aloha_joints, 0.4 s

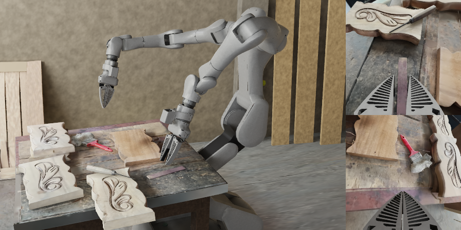R joints -24 -62 -57 -67 4 5 72, 638 -362 124, 29 34 -89, 95 0 31, 0. L joints -37 44 156 -130 -151 -17 47, 499 225 60, 43 9 -90, 21 -98 0, 35. Camera 1000 1686 821, -32 -88 -34, -94 34 0
[-0.652, 0.774, 2.718, -2.268, -2.634, -0.303, 0.812, 0.29, -0.427, -1.078, -0.996, -1.169, 0.068, 0.086, 1.261, 0.00]

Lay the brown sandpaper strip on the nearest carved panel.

[-0.580, 0.748, 2.713, -2.232, -2.614, -0.339, 0.794, 0.39, -0.427, -1.078, -0.996, -1.169, 0.068, 0.086, 1.261, 0.00]
